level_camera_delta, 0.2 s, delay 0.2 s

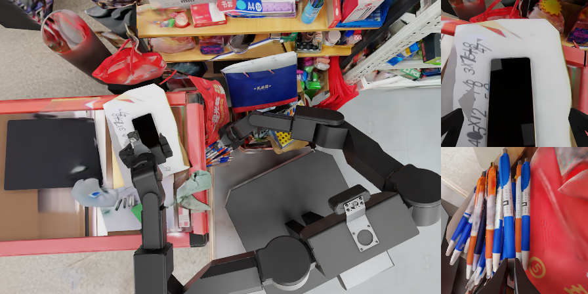R 8 1358 130, -46 85 -24, -58 -8 81, 6. L -233 1029 102, -19 72 67, 95 -4 31, 99. Camera 1654, 0 100 8, 100 0 0

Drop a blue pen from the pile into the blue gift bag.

R510480509498501502495 L500500500500500500501
